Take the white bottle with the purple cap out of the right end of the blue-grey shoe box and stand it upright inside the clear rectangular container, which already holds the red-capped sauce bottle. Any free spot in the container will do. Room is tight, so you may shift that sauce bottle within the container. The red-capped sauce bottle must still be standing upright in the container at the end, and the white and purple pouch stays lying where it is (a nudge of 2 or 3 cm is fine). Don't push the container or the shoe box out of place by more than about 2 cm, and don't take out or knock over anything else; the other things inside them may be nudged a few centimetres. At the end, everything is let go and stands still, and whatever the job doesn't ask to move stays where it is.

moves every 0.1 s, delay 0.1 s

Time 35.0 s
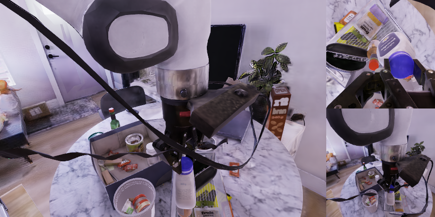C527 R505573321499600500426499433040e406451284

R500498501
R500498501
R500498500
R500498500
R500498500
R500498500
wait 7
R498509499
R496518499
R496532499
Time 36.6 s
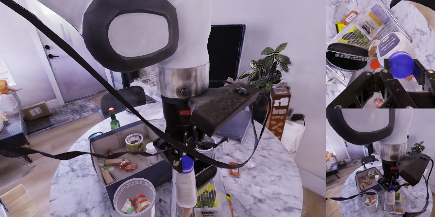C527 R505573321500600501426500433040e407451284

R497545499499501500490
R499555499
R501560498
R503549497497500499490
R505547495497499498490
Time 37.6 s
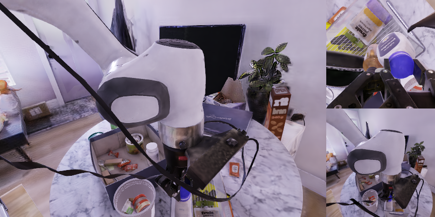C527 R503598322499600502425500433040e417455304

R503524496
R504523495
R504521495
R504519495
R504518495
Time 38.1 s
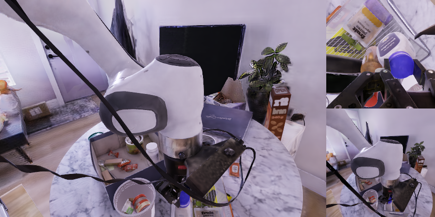C527 R503604322499600501425500433040e420458309

R505517495
R505516495
R505513496
R505511496
R505509496
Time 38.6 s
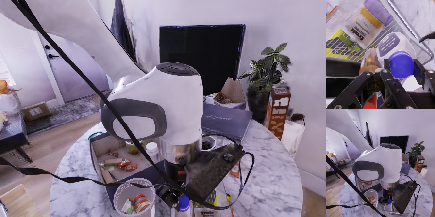C527 R503607322499600501426500433040e421459311

R505508496
R505508496
R504508496
R504507496
R502506497
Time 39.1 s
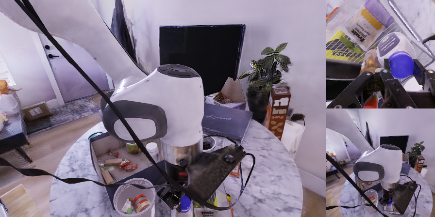C527 R503608322500600501426500433040e422459312

R502503499
hold
hold
hold
hold
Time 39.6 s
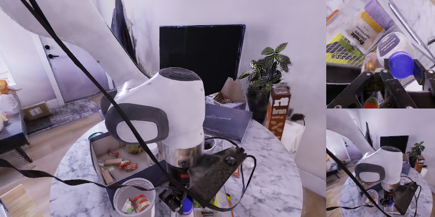C527 R504609321500600500426500433040e423460314

hold
R499499500500500500514
R499499500500500500514
R499499500500500500514
R499499500500500500507
hold
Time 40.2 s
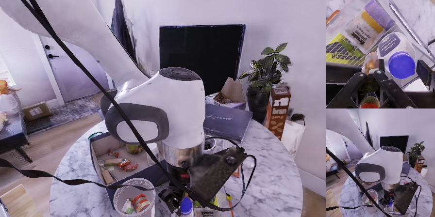C527 R504609321500600500426500433054e423460314

R498500499
R498500499
R498500499
R498500499
R498500499
R498500499
R498491499
R498483499
R498469500
R496457502
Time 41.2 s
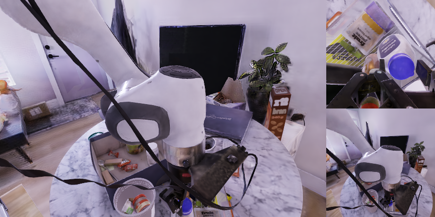C527 R506607320502600498427500432053e422459311

R492445504502502502500
R489437504503502503500
R488438504503502503500
R489441503503502502500
R490458502502502502500
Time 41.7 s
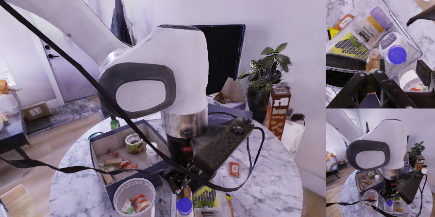C527 R506588321502600499427501432053e414453297

R492475501501502502500
R494488498499502502500
R495497496498502502500
R495500495497502502500
R495500496498502502500
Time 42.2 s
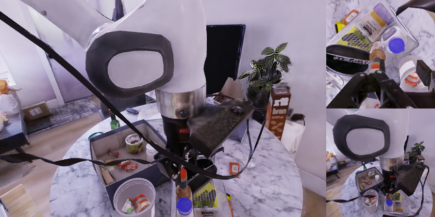C527 R505582322502600502427502432053e409452289

R496499497498502502500
R498499498
R500498499
R501497500
R502497501
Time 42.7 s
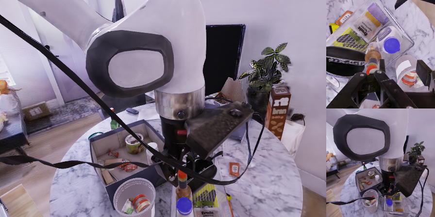C527 R503582321500600500426500433053e409452289

R502497501
R502498501
hold
hold
hold
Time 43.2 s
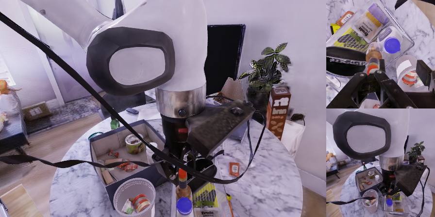C527 R504581321500600500425500433053e409452288

hold
hold
hold
hold
hold
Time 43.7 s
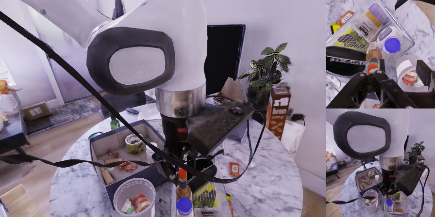C527 R504581321500600500426500433053e409452288

hold
hold
hold
hold
hold
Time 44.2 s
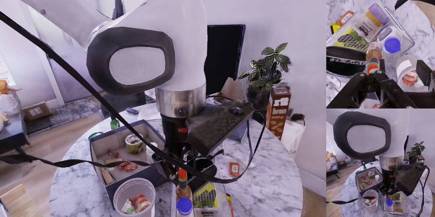C527 R504581321500600500426500433053e409452288

done
